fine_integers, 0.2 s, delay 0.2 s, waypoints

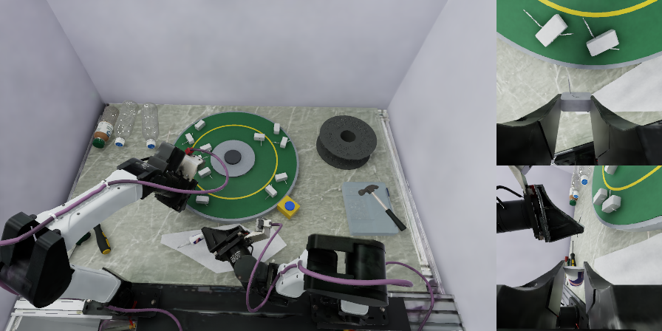R 169 71 115, 85 53 -9, 12 -35 -93, 26. L 263 177 90, 32 -17 -93, -50 -86 -2, 38. Camera -104 -44 867, 54 2 -84, 3 -100 0
16889,7103,11522,-16811,5645,-10283,2601,26340,17660,9035,29076,-7943,5554,3810

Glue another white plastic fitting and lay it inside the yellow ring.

16892,7122,11506,-16832,5618,-10239,2022,29827,15335,9129,28841,-7994,5559,0
